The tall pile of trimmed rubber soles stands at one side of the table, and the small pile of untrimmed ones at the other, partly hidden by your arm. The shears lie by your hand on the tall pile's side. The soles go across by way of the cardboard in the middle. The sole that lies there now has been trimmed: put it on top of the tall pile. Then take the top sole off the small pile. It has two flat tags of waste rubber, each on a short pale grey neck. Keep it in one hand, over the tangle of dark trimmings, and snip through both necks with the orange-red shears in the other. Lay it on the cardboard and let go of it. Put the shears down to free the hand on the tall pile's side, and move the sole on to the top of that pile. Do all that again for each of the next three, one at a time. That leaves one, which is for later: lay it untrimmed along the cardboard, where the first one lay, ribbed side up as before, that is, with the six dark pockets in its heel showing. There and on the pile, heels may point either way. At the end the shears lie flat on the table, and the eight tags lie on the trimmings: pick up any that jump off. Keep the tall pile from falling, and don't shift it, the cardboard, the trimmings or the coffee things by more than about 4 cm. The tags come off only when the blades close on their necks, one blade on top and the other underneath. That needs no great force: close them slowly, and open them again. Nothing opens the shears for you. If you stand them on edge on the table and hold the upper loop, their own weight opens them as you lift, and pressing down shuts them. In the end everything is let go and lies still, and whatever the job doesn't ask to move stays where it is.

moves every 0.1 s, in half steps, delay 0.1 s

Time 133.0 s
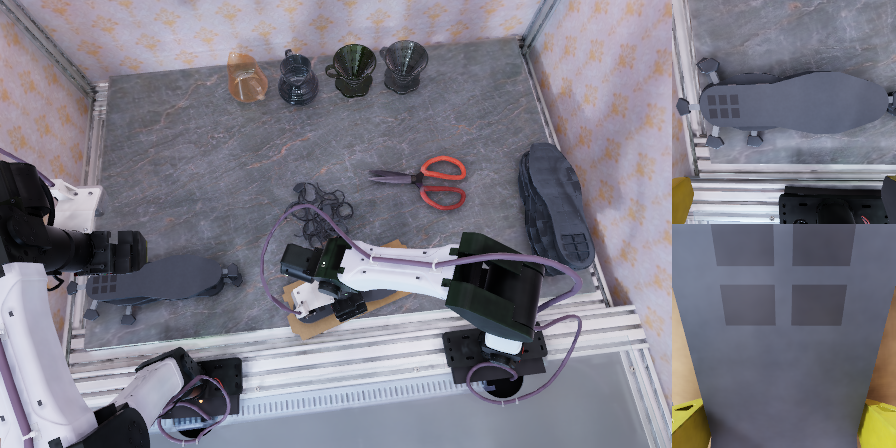C572 R500716283504600500460502592067 L403658289490597521599508508092

R487400503502500509490
R494418502502500509490
R504436499
R510452497
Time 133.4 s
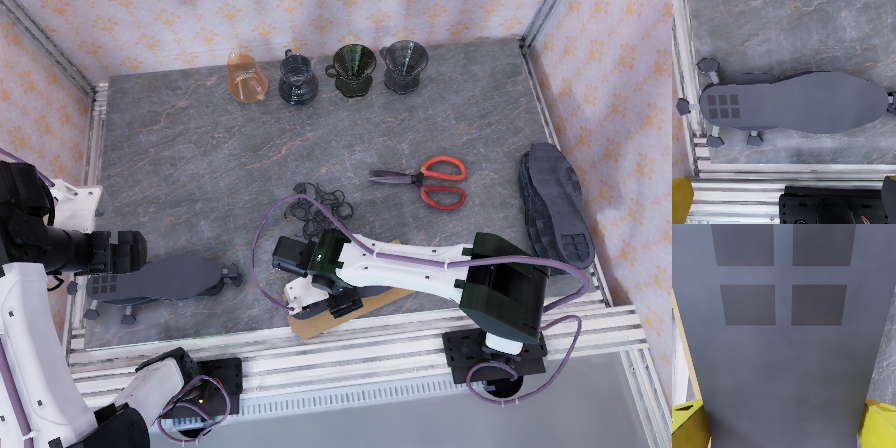C572 R497709284502600500460500592067 L403658289490597521599508508092

R510458497
R507458496
R504462499
R502474499
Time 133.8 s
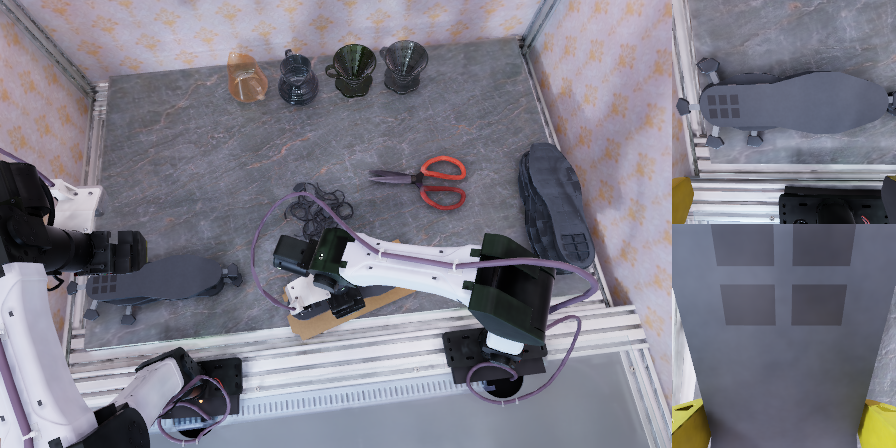C572 R498705284502600500460500592067 L403658289490597521599508508092

R502490499
hold
hold
hold
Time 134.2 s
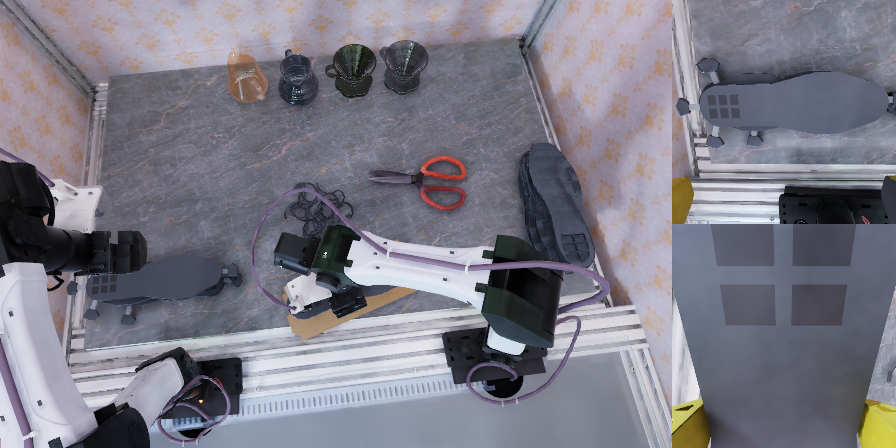C572 R498703284501600501460500592067 L403658289490597521599508508092

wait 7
R519494513499510496490
R540488526499520493490
R557478544498534491490
R570468559499544493490
R561466548501538494490
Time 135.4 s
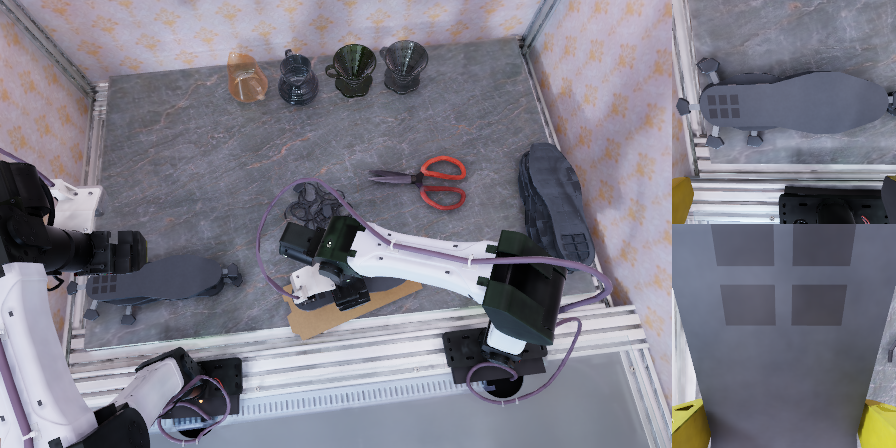C572 R502702288503600499469502595067 L403658289490597521599508508092

R561464545501536494490
R564466546501538494490
R559470542501534494490
R561466551502536496490
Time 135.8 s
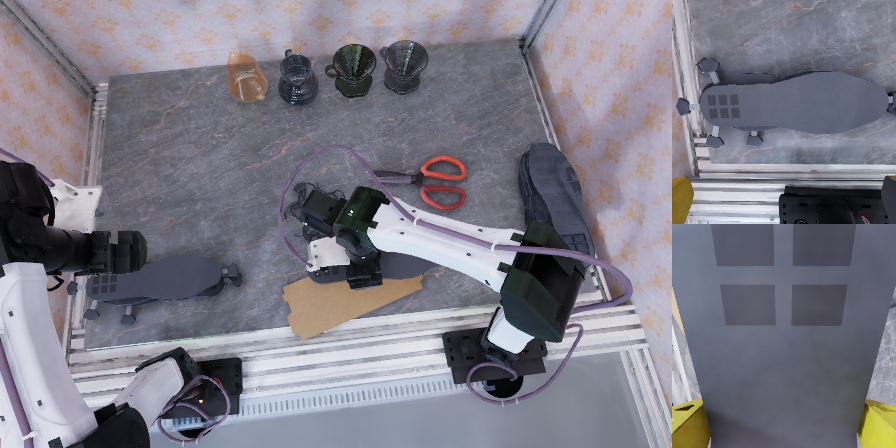C572 R510698297504600498489502599067 L403658289490597521599508508092

R562464552502534496490
R564462558502534496490
R568462560502536496490
R568464560502534496490
